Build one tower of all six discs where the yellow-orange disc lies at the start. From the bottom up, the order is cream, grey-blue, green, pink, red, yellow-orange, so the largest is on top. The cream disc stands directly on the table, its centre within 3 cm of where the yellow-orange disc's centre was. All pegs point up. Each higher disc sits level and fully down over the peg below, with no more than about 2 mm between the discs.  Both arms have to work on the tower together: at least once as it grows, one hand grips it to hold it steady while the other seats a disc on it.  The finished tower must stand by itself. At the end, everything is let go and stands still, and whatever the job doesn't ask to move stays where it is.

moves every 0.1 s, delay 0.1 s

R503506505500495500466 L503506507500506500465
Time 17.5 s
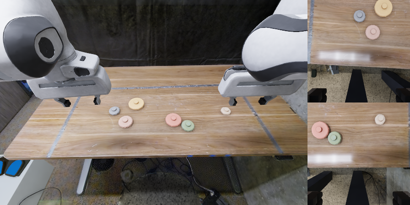C546 R570582330502600498600498502078e572496216 L443580328502600500600498508079e447495213

R506511510500489500466 L505512514500511500465
R513525522500482500481 L512527531500518500481
R521539532499477500500 L517540545499523501500
R528554543498473500507 L522553559498528501509
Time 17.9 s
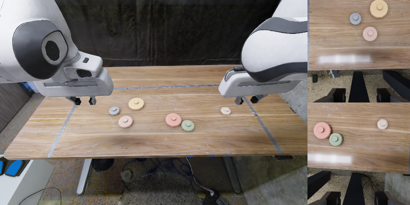C546 R571583333501600501599498512041e572495220 L444582332502600502600498498040e447494219

R531564551497471500500 L524562569497531501500
R532568557496468500500 L525567575497533501500
R533569561496467499500 L525569579497534501500
R534570563496466498500 L524570580497535501500
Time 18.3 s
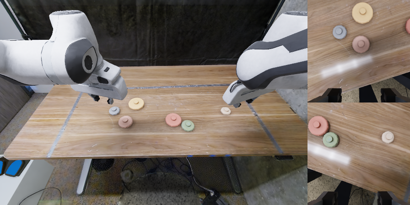C546 R579598345500600502592499540044e574490241 L452597349502600502595499468045e446489244

R534570564496465498500 L525570580498535501500
R533571565497466499500 L525570580498534501500
R532571565497468500500 L526569580499533501500
R532570563498471500500 L527569579499531501500
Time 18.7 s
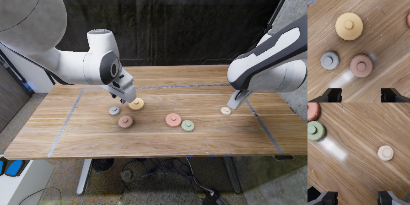C546 R589616361501600501573499568044e575492270 L458615370501600501579500438045e450495274

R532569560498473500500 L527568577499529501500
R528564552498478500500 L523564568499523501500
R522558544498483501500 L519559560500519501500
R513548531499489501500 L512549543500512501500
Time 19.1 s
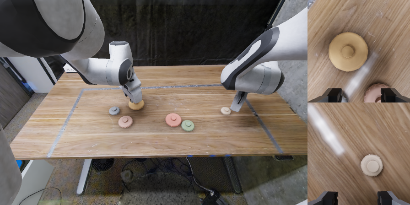C546 R598633376502600500554499584044e575502294 L466632389500600500560500420045e453508297

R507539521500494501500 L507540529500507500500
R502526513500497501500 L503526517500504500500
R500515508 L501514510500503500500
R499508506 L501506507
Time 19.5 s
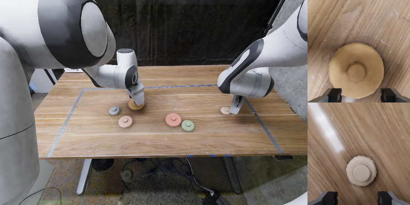C546 R600643382502600499548499588044e577510304 L468643397500600499555499416045e454518307

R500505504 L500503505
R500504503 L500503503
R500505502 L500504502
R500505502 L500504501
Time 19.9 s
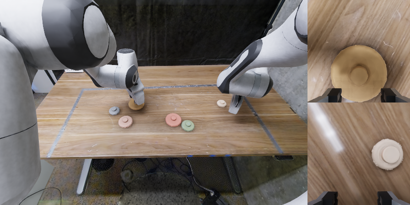C546 R600643382502600500548499588044e577510304 L468643398500600500554500416045e454519308

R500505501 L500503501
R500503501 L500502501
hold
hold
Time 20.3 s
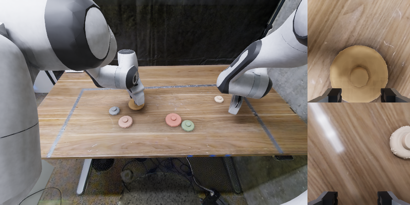C546 R600645383501600500547500588044e578511305 L468644398500600500553500415045e454519308

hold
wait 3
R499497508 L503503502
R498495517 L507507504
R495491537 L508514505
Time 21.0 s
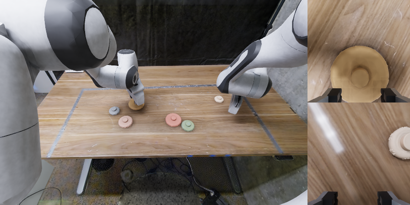C546 R600644384501600500547499588044e578512306 L469645398500600500553500415045e454520309

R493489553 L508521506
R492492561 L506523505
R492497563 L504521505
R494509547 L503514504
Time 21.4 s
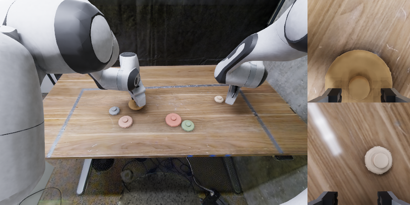C546 R598640397499600502546499589044e577515309 L470649399501600499552498415045e455523311

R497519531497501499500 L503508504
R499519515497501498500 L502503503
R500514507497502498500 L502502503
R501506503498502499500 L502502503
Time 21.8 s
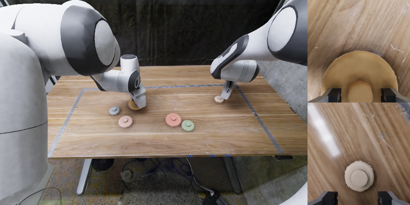C546 R597643406499600501546499589044e577521314 L470651399501600499552498415044e455525312

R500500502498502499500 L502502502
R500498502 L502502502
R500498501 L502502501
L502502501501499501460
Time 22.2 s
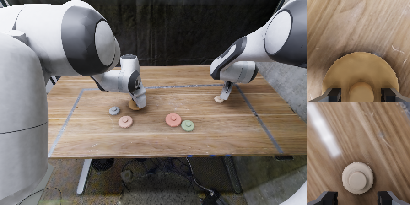C546 R597644407499600501546500589044e577523315 L470652400501600499552499415044e455525312

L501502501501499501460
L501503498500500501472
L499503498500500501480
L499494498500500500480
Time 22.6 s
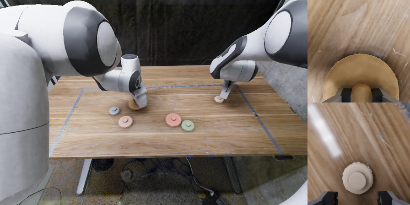C546 R597644407499600500548501588044e577523315 L471651400500600500553500415021e456525312

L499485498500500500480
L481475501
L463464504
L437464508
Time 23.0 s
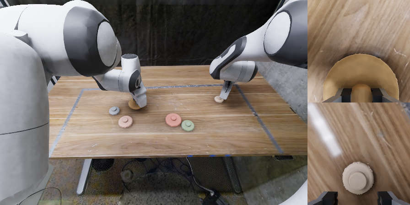C546 R597644407500600499547501588044e577523315 L470650401500600501553501415021e455524312

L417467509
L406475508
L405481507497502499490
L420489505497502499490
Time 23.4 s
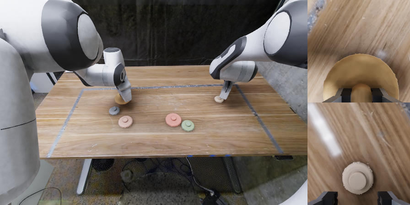C546 R597644407500600499547501588044e577523315 L447644406499600503554503416021e447522311

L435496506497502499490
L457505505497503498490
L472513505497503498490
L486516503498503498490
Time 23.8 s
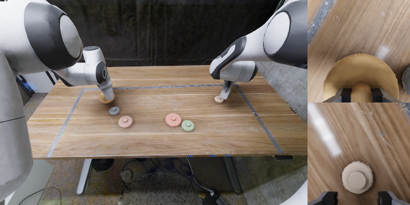C546 R597644407500600499547501588044e577523315 L426645407498600502555503416021e438524312

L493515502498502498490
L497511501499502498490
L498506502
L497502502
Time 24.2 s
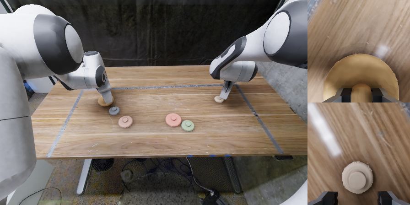C546 R597644407500600499547501588044e577523315 L424651407498600500554501416021e437528315

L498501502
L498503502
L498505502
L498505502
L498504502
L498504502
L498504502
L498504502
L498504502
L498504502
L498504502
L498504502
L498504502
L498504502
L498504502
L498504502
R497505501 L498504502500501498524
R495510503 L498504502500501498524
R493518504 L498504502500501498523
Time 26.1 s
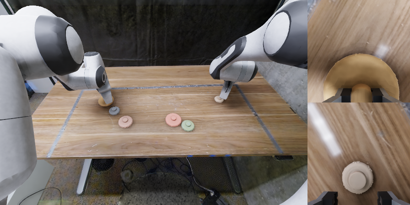C546 R597644407500600499547501588044e577523316 L424651408498600500554501416030e437529315

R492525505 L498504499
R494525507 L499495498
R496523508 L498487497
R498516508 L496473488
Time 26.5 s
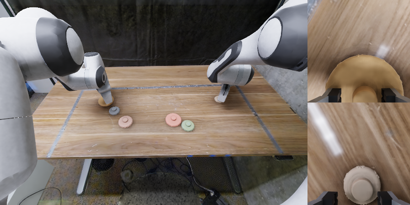C546 R595650406500600497546502589044e576526317 L424652408499600501553501415044e436529315

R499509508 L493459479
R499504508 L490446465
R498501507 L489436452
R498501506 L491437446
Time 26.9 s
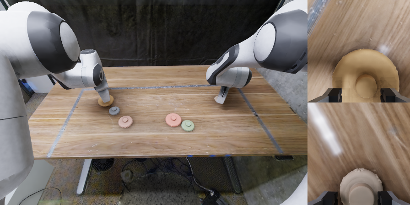C546 R595652407501600498546502589044e576528319 L421646407499600502553502415044e436526312

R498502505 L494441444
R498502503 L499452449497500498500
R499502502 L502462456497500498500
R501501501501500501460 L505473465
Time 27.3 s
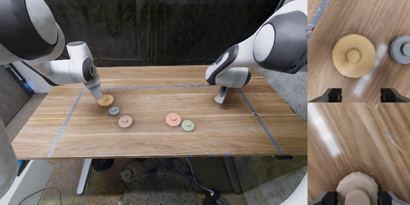C546 R594653408501600499547500588044e576528319 L417634398498600502553503415044e435514304

R501500500500500500460 L505481473
R501501499500500500472 L505485478
R501501498500500500480 L505487482
R501493498500500500480 L504487484
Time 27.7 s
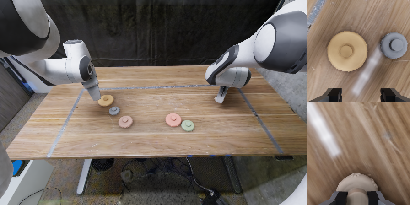C546 R594653409500600500547500588021e577528319 L417631394499600501553502415044e435511300

R501484498500500500480 L504486484
R484474497 L503486486
R466464496 L502487490
R440466493 L501490495
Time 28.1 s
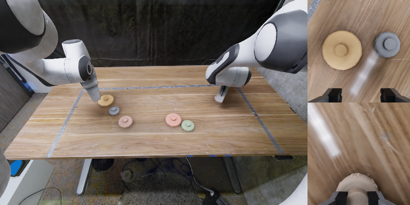C546 R594651410500600501547499588021e576528319 L418630391500600500553500415044e436509298

R421472487 L501495498
R411480482497499499490 L500500501
R410487480497499498490 L500504502
R414490480497499498490 L499504503
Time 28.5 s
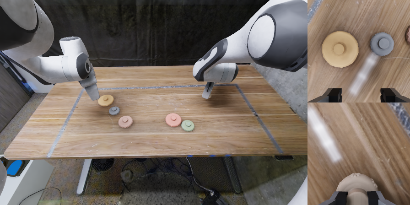C546 R571646410498600502548499588021e568524316 L419627390500600500553500415044e436507296

R418491481498500497490 L499504503
R420490482498500497490 L499504504
R420490484499500497490 L499504504
R420490485499499497490 L499503504
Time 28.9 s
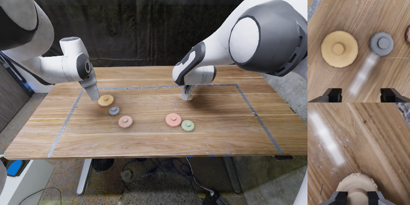C546 R544646407498600500548501588021e558523315 L419627389500600500553499415044e436507296

R420490488499499497490 L499503504
R419491491499499497490 L499502505
R419493493499500497490 L499501505
R419497495499500497490 L499500504
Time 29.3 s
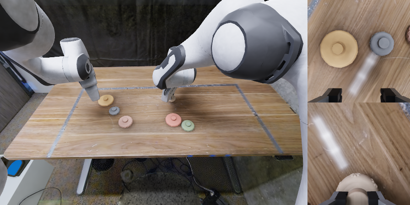C546 R518644402497600501547501588021e548524312 L419628390500600499553499415044e436507296

R418499496499500496490 L500500503
R420501498499499496490
R422502499499499496490
R433504501499499496490
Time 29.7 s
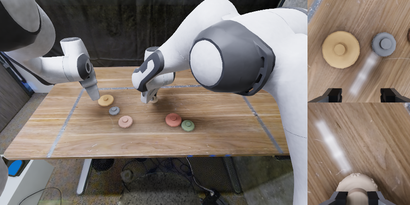C546 R492644400497600500548501588021e539528311 L418628391500600500553500415044e436508297

R444506502500499496490
R459509504500500496490
R470511504500500496490
R481512504500499497490
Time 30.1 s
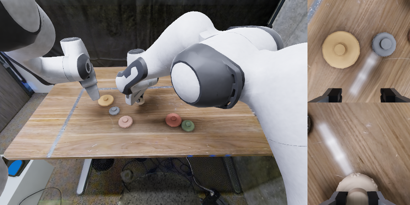C546 R475646398498600499548502588021e532536312 L418628391500600500553500415044e436508297

R489512504500499497490
R494510503500499497490
R496507502500499496490
R497504502501499497490
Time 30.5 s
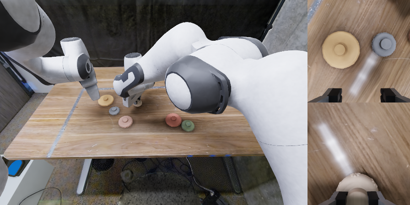C546 R472651399498600499548502588020e530541313 L419628391500600500553500415044e436508297

R497502501501499497490
R497501501501499497490
R497501501501499497490
R498501500501499497490
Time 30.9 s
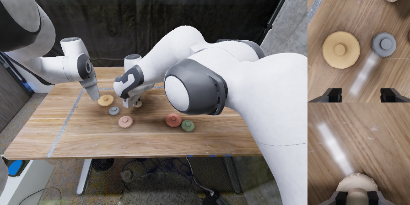C546 R472652399498600499548502588020e529542313 L419628391500600500553500415044e436508297

R498501500501499497490
R498501500501498497490
R498501500501498497490
R498501500501498497490
R498501500
R498501500
hold
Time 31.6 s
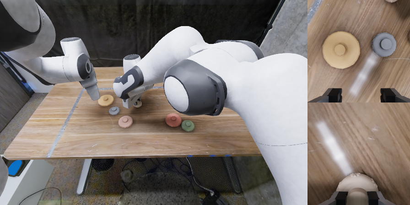C546 R471652399499600500547501588020e529543313 L419628391500600500553500415044e436508297

hold
hold
hold
hold
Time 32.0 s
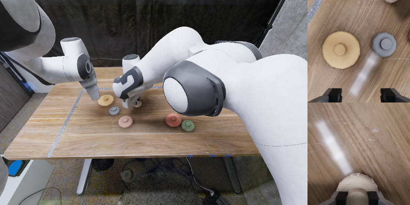C546 R471652399500600500547500588020e529543313 L419628391500600500553500415044e436508297

hold
hold
hold
R500500499500501500524
R500500499500501500524
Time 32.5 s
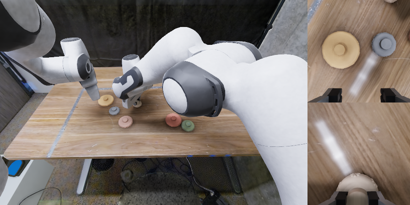C546 R471652399501600500547500588021e528543313 L419628391500600500553500415044e436508297

R500500499499500500523
hold
R504490501
R505481500
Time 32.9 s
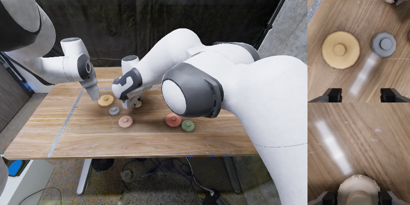C546 R471653399501600500547500588043e528544313 L419628391500600500553500415044e436508297

R521475489 L507503497
R538470479 L515507495
R560470465 L532517490
R576471455 L547524486
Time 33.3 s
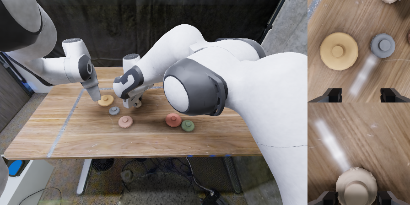C546 R474651398502600500548500588043e530540312 L421629390500600500553500415044e437508297

R585474446 L551530485
R588475440 L549534485
R588476436 L532532490
R586476434 L515529495
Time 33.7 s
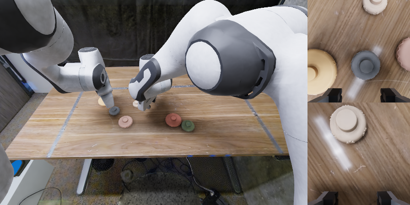C546 R496648389502600499549500587043e539525308 L436637386501600500553499415044e441509299

R585476434501498502500 L502520499
R584476435501498502500 L496511502
R581477437501497502500 L495505503
R578478439501497502500 L495502504
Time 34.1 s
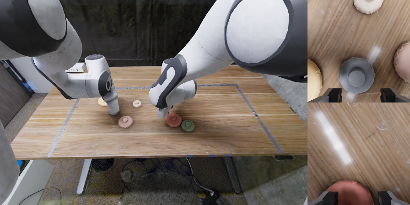C546 R519645376502600498549501587043e549512302 L440643384501600500553499415044e442511301

R567483445502497502500 L495501504
R557488450502498502500 L495501503
R538496462502498502500 L496501503
R522502471502498501500 L497501503
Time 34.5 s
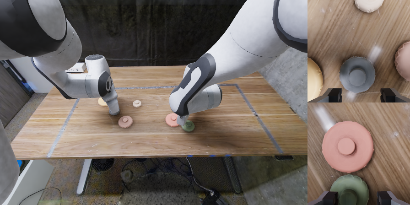C546 R539644365502600498549501587043e557505296 L439643384500600500553500415044e442511301

R510501481502497501500 L499501503
R504499486501497501500 L500502503
R502497489501497501500 L501502502
R502496491501497501500 L501502501
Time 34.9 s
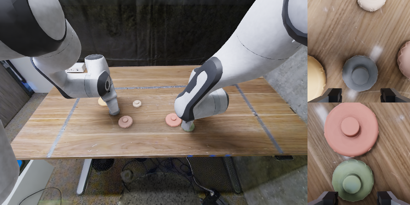C546 R543645361502600498549501587043e559504295 L438643385500600500553500415044e442511301

R502496491501498501500
R502496491501498501500
R502496491
R502495493
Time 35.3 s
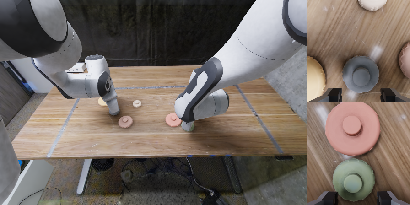C546 R543645360502600499548500588043e559504295 L438644385500600500553500415044e442512302

R501494495
R500495498
R500497499
hold
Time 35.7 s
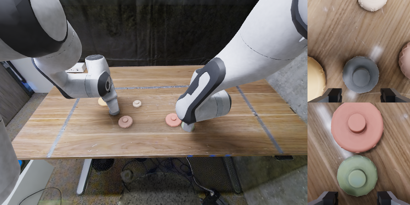C546 R543644359501600499547500588043e559503293 L438644385500600500553500415044e442512302

hold
R499502501
R499502501
R499502501
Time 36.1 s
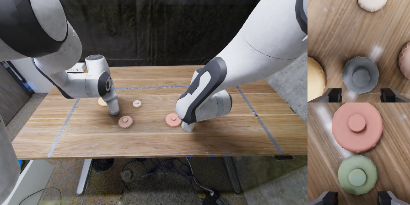C546 R543644358501600500547500588043e560502293 L439644385500600500553500415044e442512302

R499502501
R500502501
R500502501
R500502501
R500502501
R500502501 L503504501
R500502501 L506508503
R500502501 L507517504
R499501502 L508525506
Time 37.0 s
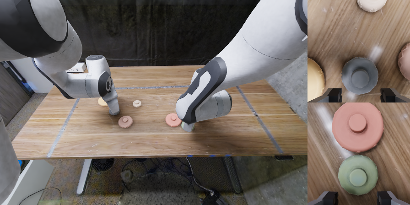C546 R543644358501600499547500588043e560502293 L439644385500600500553500415044e442512302

R499500502 L506527506
R499500502 L504526507
L502519507
L502512507503501501500
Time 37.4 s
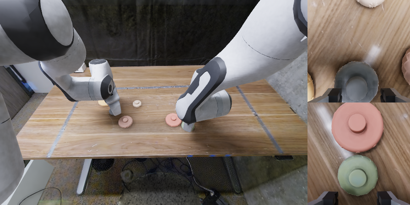C546 R543644359501600499547500588043e560502293 L440650385501600498553497415044e441515305

L501507507503501501500
L501504506503501501500
L501504506
L501504505
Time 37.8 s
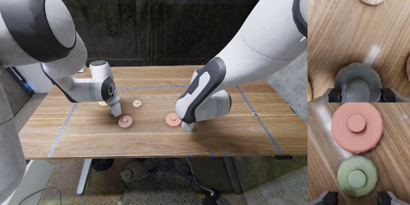C546 R543644359501600499547500588043e560503293 L440651385501600498553498415044e441516306

L501505504
L501504503
L500503502501500501460
L499501501500500501460
